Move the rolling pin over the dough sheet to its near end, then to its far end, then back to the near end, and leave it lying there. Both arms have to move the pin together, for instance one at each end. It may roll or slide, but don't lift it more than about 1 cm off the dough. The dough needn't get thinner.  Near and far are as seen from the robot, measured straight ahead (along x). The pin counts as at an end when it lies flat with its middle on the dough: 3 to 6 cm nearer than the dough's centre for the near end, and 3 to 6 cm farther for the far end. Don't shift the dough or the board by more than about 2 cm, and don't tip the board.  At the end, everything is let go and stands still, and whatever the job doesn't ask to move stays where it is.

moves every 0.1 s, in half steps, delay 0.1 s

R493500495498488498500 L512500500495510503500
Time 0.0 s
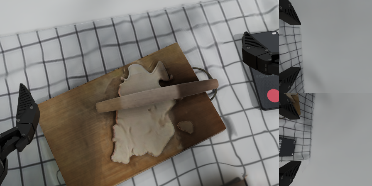C568 R555659345472558576594500535108e599652231 L440661320493525596600501507108e457653173

R485500491497476493500 L524500500491522506500
R487500492497470491494 L531494499488530510493e411484509
R483502491496466491494 L533494500485532514493e403480517
R485504491496466489491e592450543 L536496500485534516491
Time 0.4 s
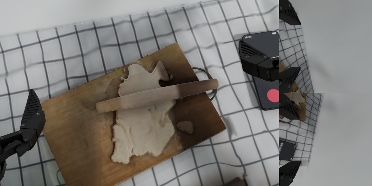C568 R551659343462560570587499549108e606650234 L445662320505532595600504493107e449652174

R483504491498464489493e594440543 L540496501486536512493
R488510490496464487492 L538500501486534512493
R482512487496464487495 L536502502486534512495
R480510488496464489493 L538506501484534511493
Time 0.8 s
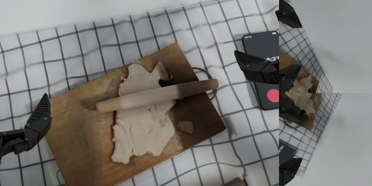C568 R546661339448566554569495573097e625637243 L454662319527545585593512464097e431647182

R484512489496464489495 L535506500483534513495
R483512491498464489493e543432544 L538508501486534512493
R484516489496464489495 L536510502486534512495
R484520489496464489493 L537514498484534511493
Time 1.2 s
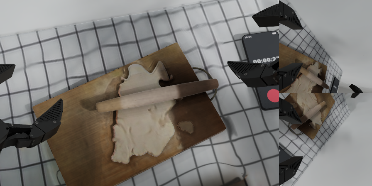C568 R541663336439571536546494589090e634625252 L462664319543557570579514440090e418640193

R483516491498464489495 L536512500483534513494
R482518489496464489493 L536516500483534513492
R481518491496466489495 L534516502485534514494
R481520493498464489493 L534518502486536512493
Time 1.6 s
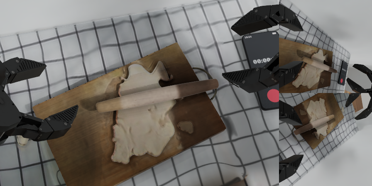C568 R537667333437576517520495598083e636617260 L470667318553569550560511421082e411633207

R481520491497464491495 L534516502486534512495
R489512496497480493500 L518512503490518508500
R488510498499484496495 L520508504493516505495
R487512496499480496495 L520512500491520506495
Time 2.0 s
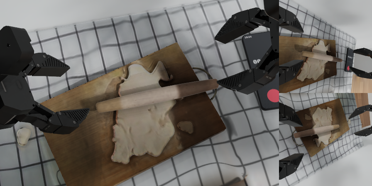C568 R534670331439579503501497600078e633615267 L475670318556576534545507411077e410629219

R489514494497482495500 L522510502493520507500
R491508496499486496500 L516508501495514505500
R492508499501488496500 L514508500495510503500
R492508499498488498500 L512508500495512503500
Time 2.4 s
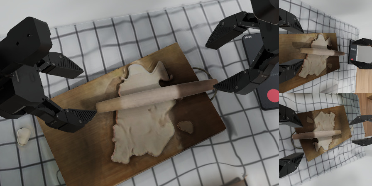C568 R532672329442581494488498599073e629615270 L479673317556580523533504406073e411627226

R492508499498488498500 L514508500495512505500
R492508499500488498500 L512508502495510505500
R492506497498490498500 L512506500495510503500
R498504500 L506502501
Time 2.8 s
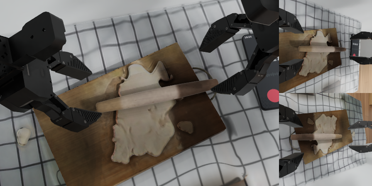C568 R530674328444582488479499598073e627616272 L481674317555582515525501403073e413626231

hold
hold
hold
hold
R499512496502500500481 L512514500500500500481
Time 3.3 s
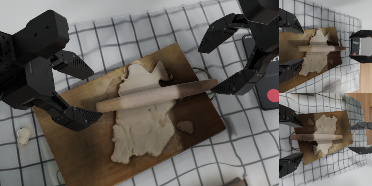C568 R530674328445582487477500597073e626616273 L482675317555583513523500403073e414626233

R497522491502502500481 L523524498500500500481
R500528486500502498486 L525526494500502498486
R502522488498500498495 L519522497500502498494
R501518492 L513518498
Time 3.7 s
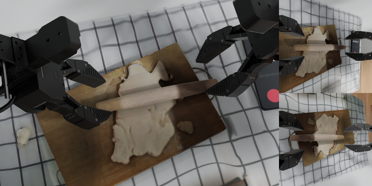C568 R530678327445583488477499597055e626617272 L486678317556582513522500402055e416628233

R501512496 L509510497
R499512496500500500485 L504510499500500500486
R498514498502502500485 L504514501500500500486
R501516496500502500489 L506516499500500500489
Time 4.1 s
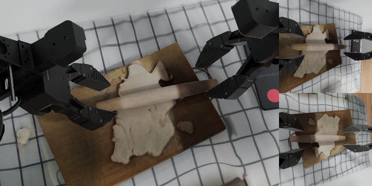C568 R530680327445583488478499597048e626618272 L487680317556582513522500402048e417629233

R501516494 L506516499500498500495
R501514496 L504514499
R501510496500500500475 L502510498498500500475
R500506498500500500475 L502504498500500500475
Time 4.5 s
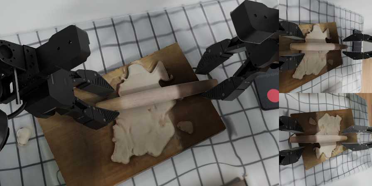C568 R530682326445583488478499598041e626618271 L488683317556582513522500403040e418630233

R500504500500500500482 L500500500500500500482
R500502500500500500493 L500500500500500500493
R500502498500500500495 L500500500500500500495
R500502498500500500495 L500500500500500500495
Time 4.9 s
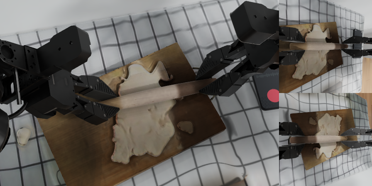C568 R530683326445583488478499597021e626618271 L488683317556582513522500403021e418630233

R500502498500500500495 L500500500500500500495
R500502498500500500505 L500500500500500500505
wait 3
R500494498 L500496498
R500490498 L498490498
R495492483 L495492483
R491492468 L490494468
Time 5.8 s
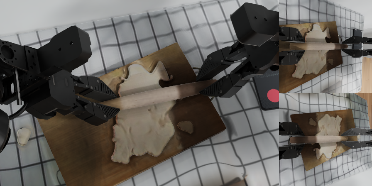C568 R530682325445583488478499597021e627618270 L488683316556582512522500402021e417630232

R487496449 L487498447
R485498438 L485498436
R486500441 L486500441
R489500449 L489502449
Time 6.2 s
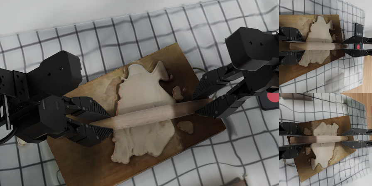C568 R527682315445583488478499598021e629618267 L486682305556582512522500402021e412629224

R493504470 L493506468
R497510485 L497512485
R498506498 L499508496
R498504498 L498506498
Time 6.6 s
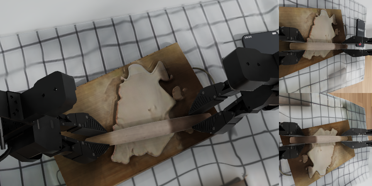C568 R526683309445583489478499597021e631619265 L484683300556582513522500402021e410629218

R498496498 L498498498
R498488500 L498490500
R494490523 L492490521
R488492547 L488492547
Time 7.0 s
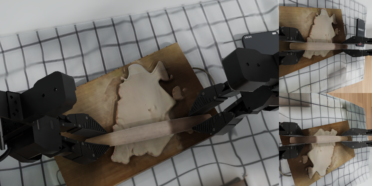C568 R526682309445583488478499597021e630619266 L484683300556582512522499402021e410629219

R484496566 L484498564
R483498574 L483498572
R485496562 L485498560
R486496558 L486498556
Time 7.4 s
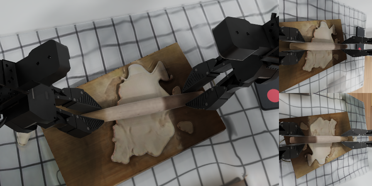C568 R523682321445583488477499597021e624620271 L481682312556582512522500402021e413629227

R485498562 L483502560
R488504547 L488508545
R493508525 L494512521
R496506509 L497510506
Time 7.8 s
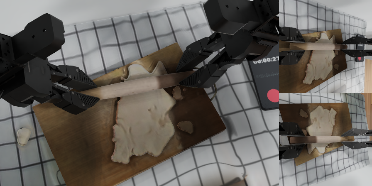C568 R521683330445583488478499597021e618621276 L479683321556582513522500402021e417628234

R499506504 L500506500
R500498500 L500498498
R500490500 L503490496
R506490479 L507490475
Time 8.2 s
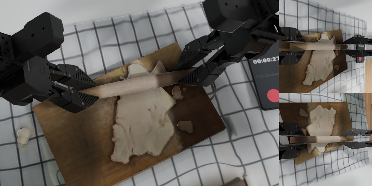C568 R521683331445583488478499597021e618621276 L479683322556582513522500403021e417628233

R509492459 L510494455
R514498444 L515500440
R514498444 L515500440
R513498451 L513498448
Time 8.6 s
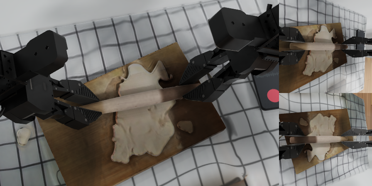C568 R523682322445583488478499597021e623620272 L481682313556582513522500403021e414629228

R510496467 L510498465
R507498475 L507498473
R506498479 L507500475
R506498479 L506500477
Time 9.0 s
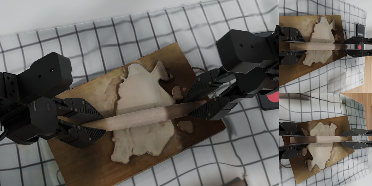C568 R524682314445583488478499597021e627620268 L483682305556582513522500402021e411629222

R505496483 L505498481
R502496486 L503498484
R502498488 L502500486
R502498490 L502500488
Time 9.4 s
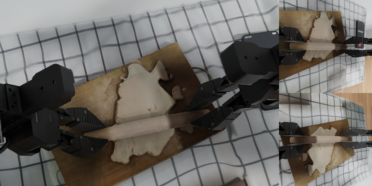C568 R525682311445583488478499597021e630619266 L484682302556582512522500402021e410629220

R501500492 L502502490
R501504494 L502506490
L501504494
hold
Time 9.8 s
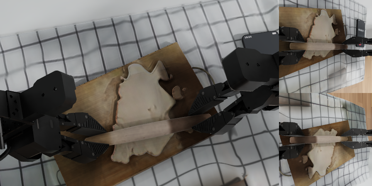C568 R526683309445583488478499597021e631619265 L484683300556582513522500403021e410629218

hold
hold
R500498500498500500514 L500500498500500500514
R500498500498500500513 L500500498500500500513
R504484503500500500530 L496486497500500500530
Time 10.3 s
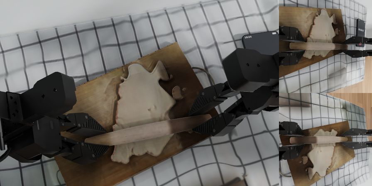C568 R526683309445583488478500597027e631619265 L484683300556582513522500402026e410629218

R507470505502500500524 L490472498500500500524
R522444512502500500532 L476446500500500500532
R534428514502500500522 L464430498502500500522
R537430519504502501514 L460432499504500503514
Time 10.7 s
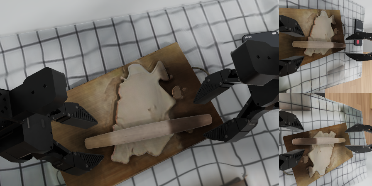C568 R528678308445583487477501597056e633616265 L482678298556582511522498402055e408627217

R536440517502500500505 L464442498502500502505
R521466510 L480466500
R507486507 L493488505
R500496500
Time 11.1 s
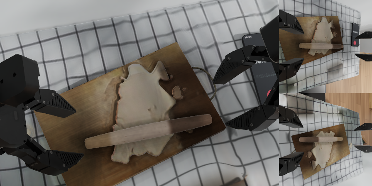C568 R534667311445583488478500597069e637610265 L476667297555582512522500402068e404622216

R500496502
hold
hold
hold
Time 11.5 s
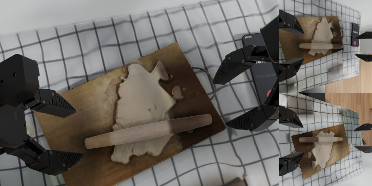C568 R535667311445583488478500597069e637609265 L476667298555582512522500402068e404622216

hold
hold
hold
hold
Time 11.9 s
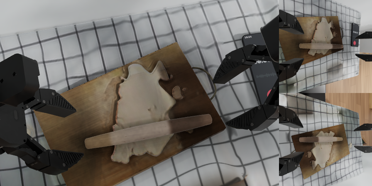C568 R534667311445583488477499597069e637609265 L476667298555582512522500402068e404622216

hold
hold
hold
hold
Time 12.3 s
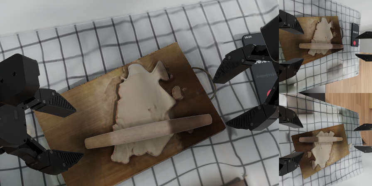C568 R534667311445583488477499597069e637609265 L476667298555582512522500402068e404622216

done
